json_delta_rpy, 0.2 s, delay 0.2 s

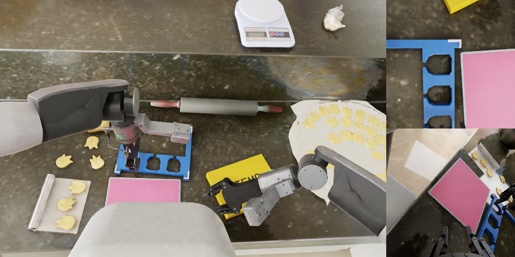R 286 -121 88, -1 80 -60, 74 41 54, 29. L 422 74 51, 0 -7 -100, -100 9 -1, 26. Camera -7 11 846, 56 -11 -82, -6 -99 9

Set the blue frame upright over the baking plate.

{"right": {"position": {"x": 7.5, "y": -9.1, "z": 5.2}, "rotation": {"roll": -0.5, "pitch": 6.1, "yaw": -4.8}}, "left": {"position": {"x": -1.7, "y": -16.1, "z": -4.7}, "rotation": {"roll": 1.7, "pitch": -0.1, "yaw": -0.3}}}
